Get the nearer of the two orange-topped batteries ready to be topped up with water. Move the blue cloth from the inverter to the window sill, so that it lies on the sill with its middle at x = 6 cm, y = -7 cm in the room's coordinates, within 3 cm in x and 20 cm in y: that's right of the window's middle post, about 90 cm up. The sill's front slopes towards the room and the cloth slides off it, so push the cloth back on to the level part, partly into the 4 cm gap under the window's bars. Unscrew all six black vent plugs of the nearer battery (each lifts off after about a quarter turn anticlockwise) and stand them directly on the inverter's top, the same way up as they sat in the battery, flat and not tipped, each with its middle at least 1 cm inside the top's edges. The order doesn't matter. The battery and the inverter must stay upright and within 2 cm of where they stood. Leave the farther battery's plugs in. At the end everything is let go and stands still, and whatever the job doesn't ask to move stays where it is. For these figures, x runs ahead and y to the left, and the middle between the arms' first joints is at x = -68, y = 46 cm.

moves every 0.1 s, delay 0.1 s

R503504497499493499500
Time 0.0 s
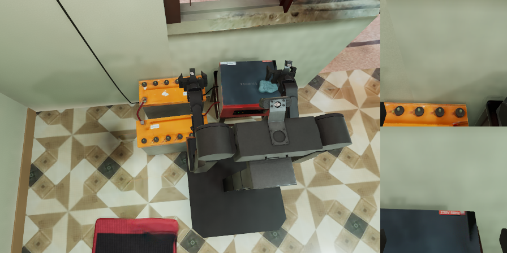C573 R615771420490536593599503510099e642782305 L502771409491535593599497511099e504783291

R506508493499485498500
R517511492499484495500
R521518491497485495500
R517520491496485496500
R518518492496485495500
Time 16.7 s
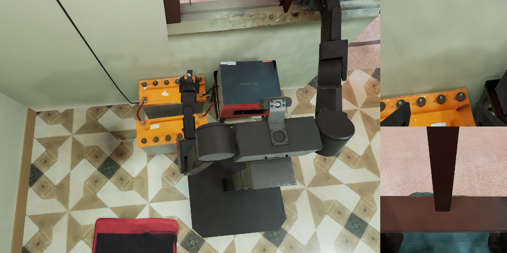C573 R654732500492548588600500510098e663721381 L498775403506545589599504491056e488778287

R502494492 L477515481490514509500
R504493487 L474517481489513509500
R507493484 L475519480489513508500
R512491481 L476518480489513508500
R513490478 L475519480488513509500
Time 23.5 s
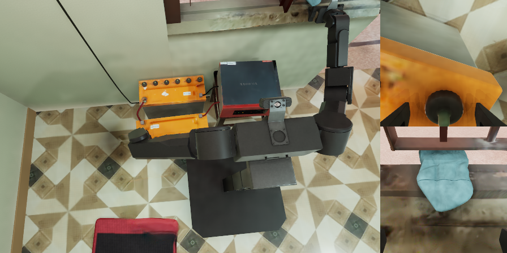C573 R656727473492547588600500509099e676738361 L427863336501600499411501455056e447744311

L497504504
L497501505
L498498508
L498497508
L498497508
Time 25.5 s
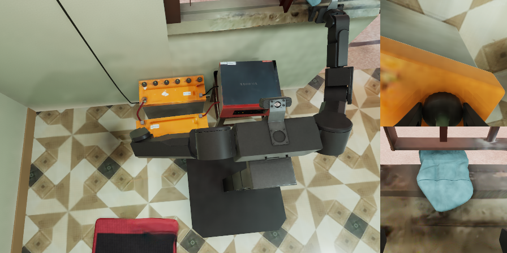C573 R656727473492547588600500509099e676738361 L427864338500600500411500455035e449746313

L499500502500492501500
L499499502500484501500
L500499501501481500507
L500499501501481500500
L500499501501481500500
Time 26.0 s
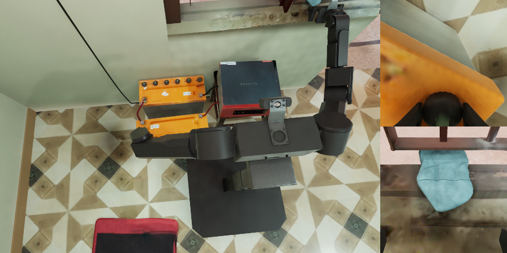C573 R656727473492547588600500509099e676738361 L427864338500600499424499435035e449746312

L500499501501481500500
L500499501501481500500
L500499501501481500500
L500499501501481500500
L500499501501481500500
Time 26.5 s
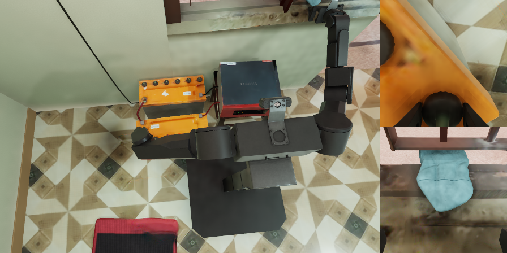C573 R656727473492547588600500509099e676738361 L427864338500600499451499413035e449747310

L499498501501481500500
L499498500501481500500
L500499501501481500500
L501499501501481500500
L500499501501480499500
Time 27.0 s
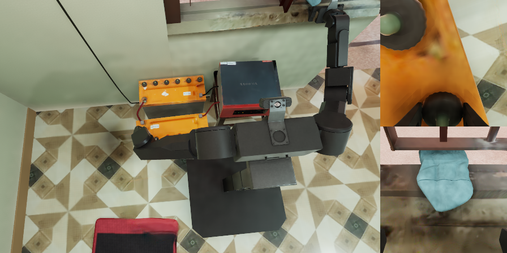C573 R656727473492547588600500509099e676738361 L427864338499600499483499401035e450749309

L499498501501480499500
L498498500501480500500
L499498500501481500500
L499498500501481499500
L499498500500481499500
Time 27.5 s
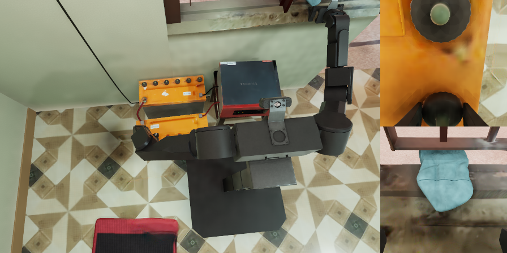C573 R656727473492547588600500509099e676738361 L427863338500600500518500402035e450750307

L499500499500481500500
L499500500501480500500
L500488500500488500500
L502476501500496500500
L518465511
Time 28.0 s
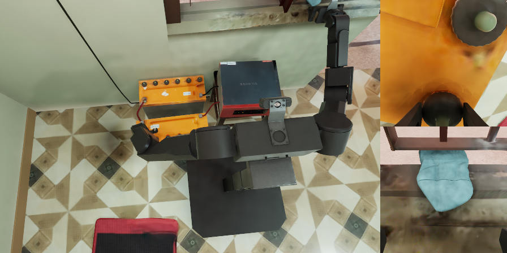C573 R656727473492547588600500509099e676738361 L428860339500600499542499409035e450750303

L528460519
L541460529503503498500
L547462532504503498500
L546463530504503499500
L549466527503502498500
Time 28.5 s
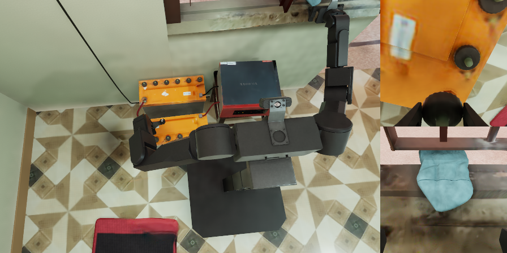C573 R656727473492547588600500509099e676738361 L442840349496600498542500409035e449749293

L555469527503502496500
L554468527503502496500
L549467526502502498500
L547466528503501498500e511512510
L549465531504501498500e501502518
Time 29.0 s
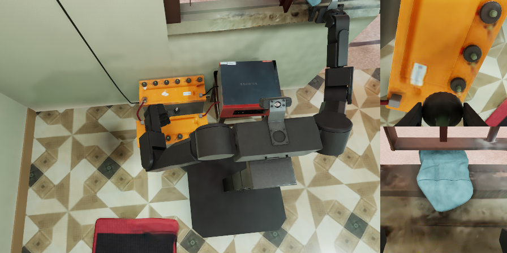C573 R656727473492547588600500509099e676738361 L467825361501600499544498410035e456757293

L544464528502504501500
L543464526502504500500
L544464528502503500500e491488533
L550467527502504498500e482474542
L540466521502507502500
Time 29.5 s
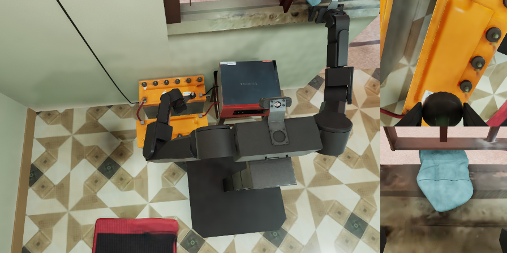C573 R656727473492547588600500509099e676738361 L492809374503600499543498410035e455755306

L523470516501504503500
L526477514501504501500e489472536
L527483513500503501500
L526484512500503501500
L529488514
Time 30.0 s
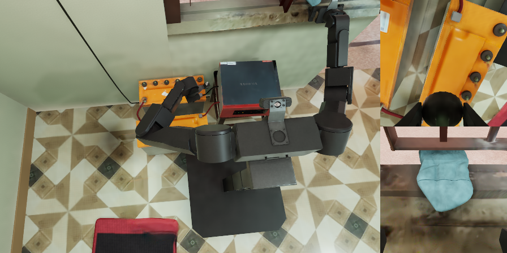C573 R656727473492547588600500509099e676738361 L503798384499600500543501410035e452743326

L533490514500503499500
L538493515500503498500e514490536
L536495515e516491536
L532498515
L533501515
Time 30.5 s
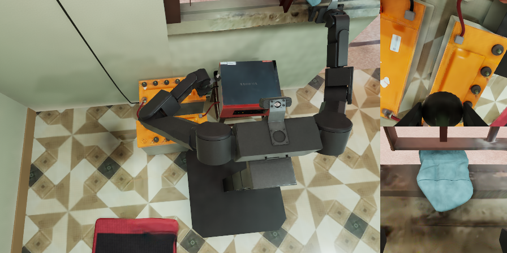C573 R656727473492547588600500509099e676738361 L518794392500600502542502409035e457738342

L536503516
L535502517e524491534
L532500518e523486534
L529500517
L533503516
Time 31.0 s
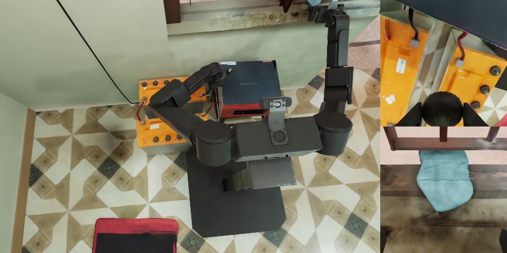C573 R656727473492547588600500509099e676738361 L534794401500600502542502409035e469736356

L535504514e530491528
L533502517e529485530
L528499520
L531501518
L534504514e534488523
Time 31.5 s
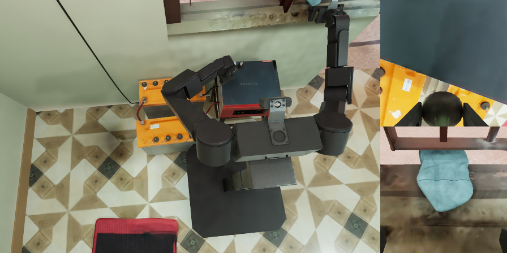C573 R656727473492547588600500509099e676738361 L549795410500600502541502409035e483732368

L533503515e535482524
L528500520
L528502517
L526505512
L520504509e527486512
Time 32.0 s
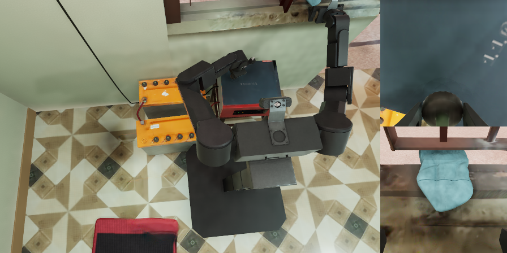C573 R656727473492547588600500509099e676738361 L565796418500600501541501409035e499728376

L512507508e521485511
L504508508501501503500
L505512502
L507512499
L507510499
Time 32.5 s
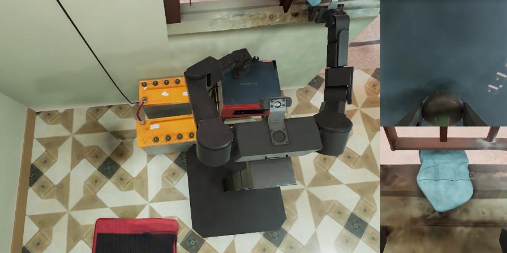C573 R656727473492547588600500509099e676738361 L569799422500600501542501409035e507724379

L505509497e509495503
L503510496e508495503
L500508498
L503505501
L503503499
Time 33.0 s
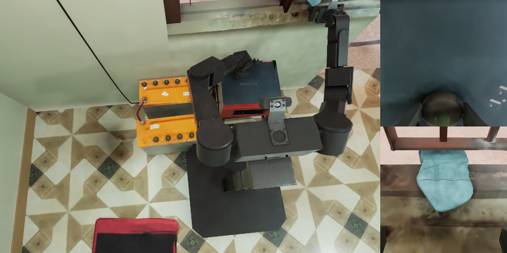C573 R656727473492547588600500509099e676738361 L569803421500600500542500409035e509724380

L503502498
L503502497
L503502497
L503502497
L503502497
L503501498
L501501498
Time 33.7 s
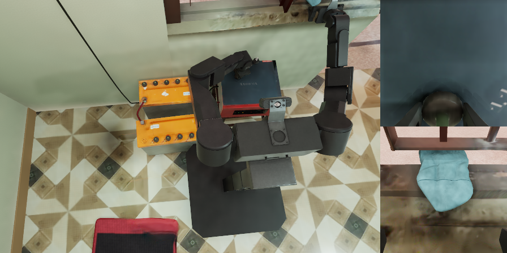C573 R656727473492547588600500509099e676738361 L570803421500600500541500409035e510724380

hold
hold
hold
L500500500500500500523
L500500500500500500523
L500498500500500500514
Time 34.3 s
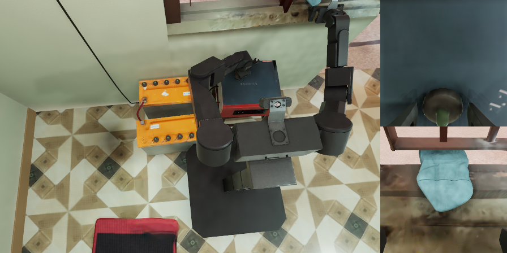C573 R656727473492547588600500509099e676738361 L570803421500600500541500409055e510724380

L500497500
L499487499
L497477497
L488473493501504499500e476479503
L472476491501506499500e464476501
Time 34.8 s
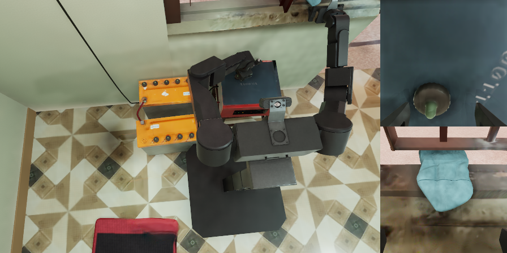C573 R656727473492547588600500509099e676738361 L572797418501600499538499408056e506722380

L460487487501508501500
L463495481499508500500
L467498479499509500500
L468499480500509499500
L466500482501509500500
